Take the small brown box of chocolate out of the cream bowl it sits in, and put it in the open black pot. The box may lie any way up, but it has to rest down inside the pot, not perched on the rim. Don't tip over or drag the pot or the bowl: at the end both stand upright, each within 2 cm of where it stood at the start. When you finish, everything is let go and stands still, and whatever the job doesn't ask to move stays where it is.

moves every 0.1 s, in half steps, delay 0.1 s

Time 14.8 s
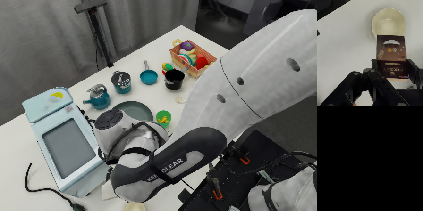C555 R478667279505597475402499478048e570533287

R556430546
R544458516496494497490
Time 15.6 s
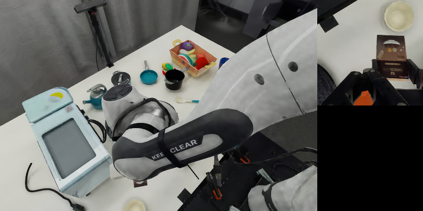C555 R485657287506596474403500477048e578528280

R508494499
R502496498
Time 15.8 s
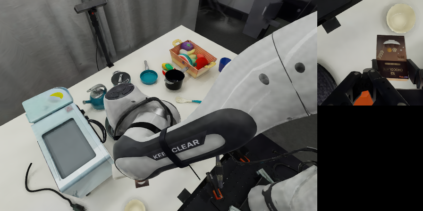C555 R486657287506596474403500477048e579528279

hold
hold
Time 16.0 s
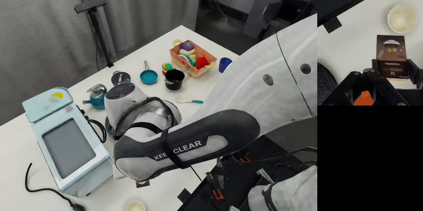C555 R486656287506596474403500476048e579527278

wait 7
R490500511e495504509
R474492541497500506490e491508523
R452482590496498512490e484516546
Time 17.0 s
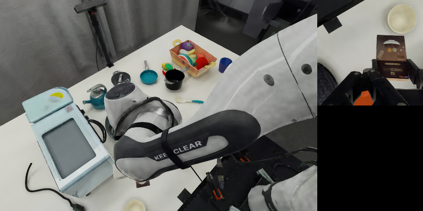C555 R486656288506596474403500476048e579527279

R429472652497496520490e474526571
R420470717497496524490e467540598
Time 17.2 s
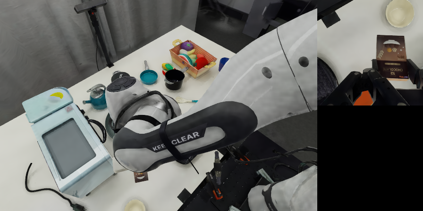C555 R485655291504597474403498476048e579528279

R430478779501496524490e459554622
R451494715502496514490e464548602
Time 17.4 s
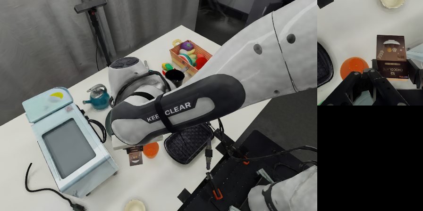C555 R479651309496597475403489476048e578529285

R473508747506494513490e461560612
R499520780513492510490e462572616
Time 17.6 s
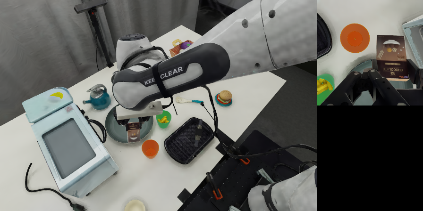C555 R477649325491596475404485477048e577531291

R502518722511492506490e468560591
R535524763518492502490e471572599
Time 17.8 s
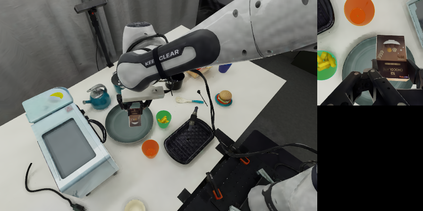C555 R477649348487597478405481476048e575536299

R570530792523490497490e472582603
R556526726519490496490e475568579
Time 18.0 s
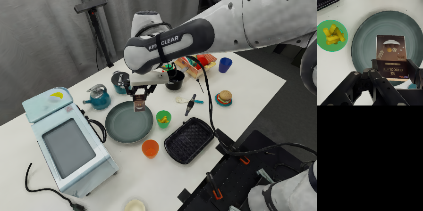C555 R481650366485597482405481474048e574539305

R586530744521490493490e478578586
R610532747526488487490e481584584
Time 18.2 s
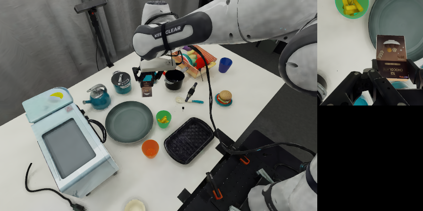C555 R488651385485598487406482472048e574544311

R582528687522490487490e481570564
R598526685521488483490e483574564
